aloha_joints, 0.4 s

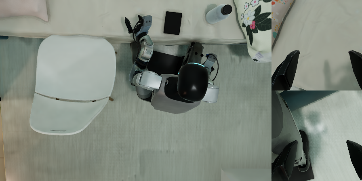R joints -27 -10 -15 77 6 -11 4, 145 -217 270, 43 -11 -90, -22 -98 2, 78. L joints -15 16 2 -31 -2 58 36, 278 286 567, 71 61 -34, 37 -75 -55, 77. Camera 95 219 1898, -14 -3 -99, 22 -97 -1
[-0.257, 0.282, 0.031, -0.536, -0.030, 1.021, 0.632, 0.99, -0.475, -0.176, -0.267, 1.352, 0.098, -0.191, 0.078, 1.00]

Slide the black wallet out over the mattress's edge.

[-0.498, 0.204, 0.096, -0.251, -0.082, 1.045, 0.618, 0.99, -0.475, -0.176, -0.267, 1.352, 0.098, -0.191, 0.078, 1.00]
